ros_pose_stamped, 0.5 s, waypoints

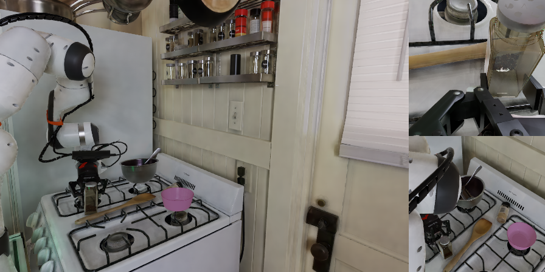R 294 247 57, -18 -79 -59, -98 17 7, 42. Camera 77 -646 463, 64 75 -18, 76 -64 2
pose: {position: {x: 0.2936, y: 0.2468, z: 0.0567}, orientation: {x: 0.586, y: -0.671, z: 0.267, w: 0.369}}
gripper: {position: 0.0416}

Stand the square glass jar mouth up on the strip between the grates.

pose: {position: {x: 0.3023, y: 0.2455, z: 0.0543}, orientation: {x: 0.576, y: -0.677, z: 0.292, w: 0.353}}
gripper: {position: 0.0017}
